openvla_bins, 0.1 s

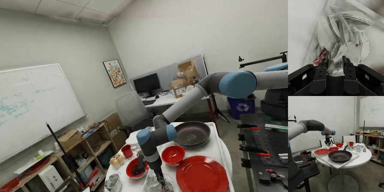R 99 455 633, 36 91 21, -6 -20 98, 26. Camera 650, -35 -91 -21

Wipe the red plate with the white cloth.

128 128 128 128 128 128 1
